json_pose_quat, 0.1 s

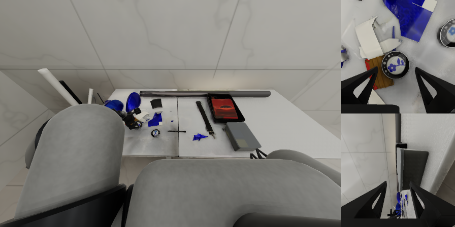R 285 -435 82, 100 0 -7, -7 0 -100, 55. L 540 343 48, 29 -29 -91, -83 -56 -9, 89. Base. Camera 64 60 650, 69 0 -72, 0 -100 0
{"right": {"position": [0.285, -0.435, 0.082], "rotation": [0.482, -0.516, 0.518, -0.484], "gripper": 0.055}, "left": {"position": [0.540, 0.343, 0.048], "rotation": [0.060, 0.858, -0.467, 0.205], "gripper": 0.089}, "base": [0.000, 0.000, 0.000]}

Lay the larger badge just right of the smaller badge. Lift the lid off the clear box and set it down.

{"right": {"position": [0.285, -0.433, 0.082], "rotation": [0.482, -0.518, 0.516, -0.482], "gripper": 0.056}, "left": {"position": [0.543, 0.343, 0.046], "rotation": [0.059, 0.852, -0.479, 0.203]}}
